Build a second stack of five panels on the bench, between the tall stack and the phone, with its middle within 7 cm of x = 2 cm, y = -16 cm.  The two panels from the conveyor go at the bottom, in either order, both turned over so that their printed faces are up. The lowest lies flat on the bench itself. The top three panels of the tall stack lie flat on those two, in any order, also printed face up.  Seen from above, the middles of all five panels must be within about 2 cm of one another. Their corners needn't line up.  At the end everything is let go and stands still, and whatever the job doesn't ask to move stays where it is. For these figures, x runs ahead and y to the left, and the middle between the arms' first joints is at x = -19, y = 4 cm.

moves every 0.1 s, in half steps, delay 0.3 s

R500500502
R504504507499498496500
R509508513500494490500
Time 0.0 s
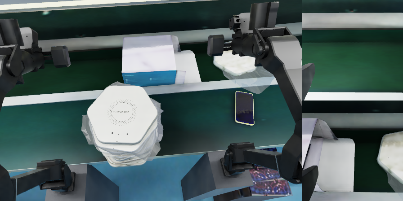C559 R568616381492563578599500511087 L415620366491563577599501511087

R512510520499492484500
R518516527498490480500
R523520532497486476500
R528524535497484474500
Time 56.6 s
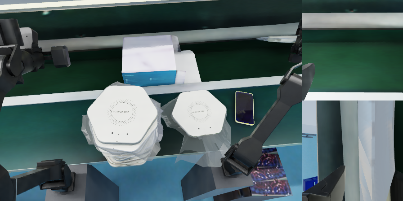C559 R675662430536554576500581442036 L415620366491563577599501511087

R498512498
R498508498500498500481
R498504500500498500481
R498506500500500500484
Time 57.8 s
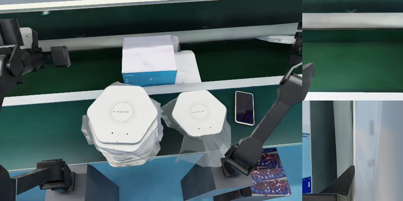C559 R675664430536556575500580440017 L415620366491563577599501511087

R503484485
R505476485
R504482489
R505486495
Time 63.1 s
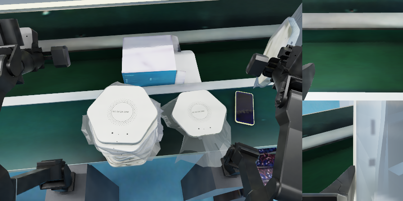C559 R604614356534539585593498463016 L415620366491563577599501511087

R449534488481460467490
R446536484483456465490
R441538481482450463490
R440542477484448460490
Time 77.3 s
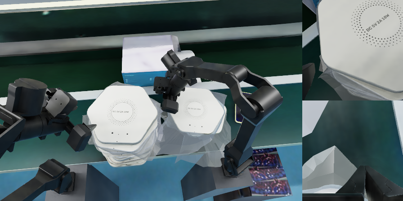C559 R514680361467594505512499599000 L453630314544574550576499435087

R519500494
R521502492
R521502494
R521504492
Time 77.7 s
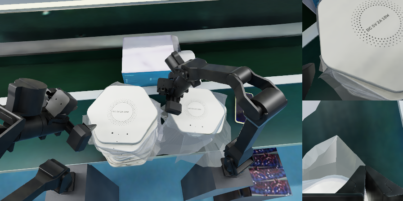C559 R517680360467594505512499599000 L453630314544574550576499435087

R513504495
R507504496
R498498498
R492494500
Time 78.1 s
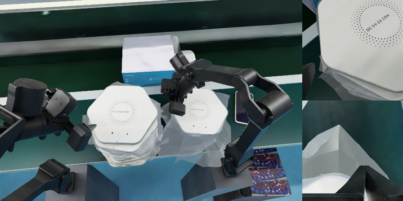C559 R520680359466594505512499599000 L453630314544574550576499435087

R491484504
R491476504
R494482501
R498482500
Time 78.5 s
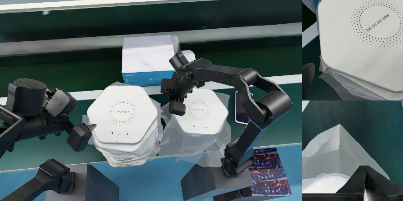C559 R520679359467594505511499599000 L453630314544574550576499435087

R500478500
R500470500
R500482498
R508484498500500498517
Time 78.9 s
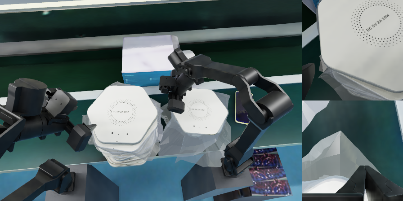C559 R519675360467594504511499599000 L453630314544574550576499435087

R514480499500502498517
R518476500500500500515
R516478499
R518480496500500500517
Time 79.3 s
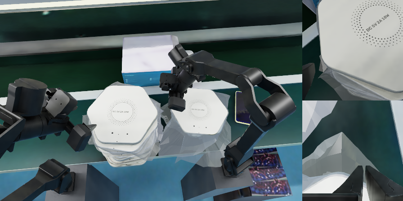C559 R520671359467594504512500599012 L453630314544574550576499435087

R518478496500500498517
R518478496500500498507
R516480497
R516480497500500500518
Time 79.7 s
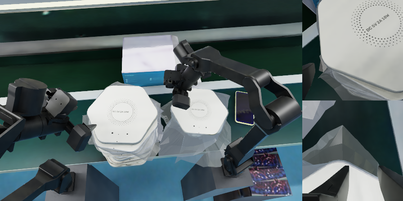C559 R523666359468594504512500599032 L453630314544574550576499435087

R517480494500500500518
R517476493500500500507
R515480493
R515480493500500500518
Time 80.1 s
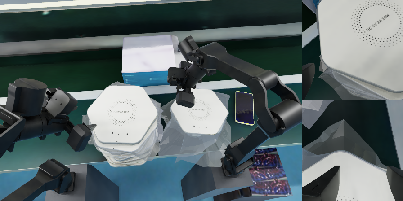C559 R526662359468595504512500599049 L453630314544574550576499435087

R517480493500500500518
R519478492500498500507
R517480493
R517480493500500500519
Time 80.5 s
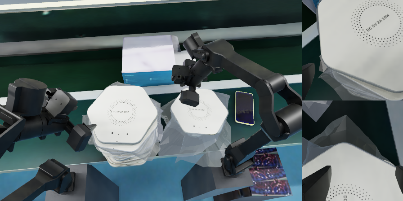C559 R529658358468595504513500599062 L453630314544574550576499435087

R516480491500500500519
R518480488500500500507
R516482491
R509490494
